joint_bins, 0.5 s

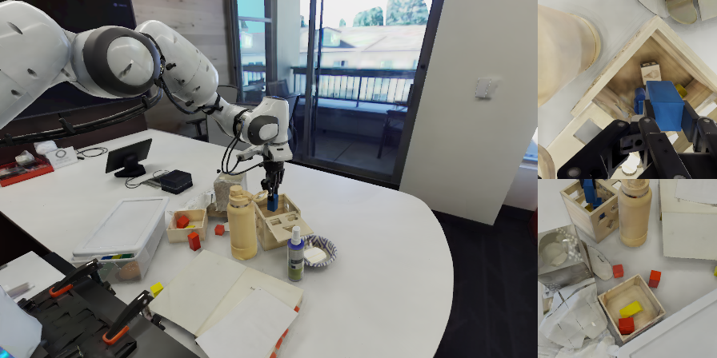R joints -7 58 -6 -73 9 130 71, 726 -136 176, -1 5 -100, 100 3 -1, 30. Camera 16 -546 658, 77 46 -45, 50 -86 -2

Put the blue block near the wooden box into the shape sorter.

127 128 129 128 126 128 129 0
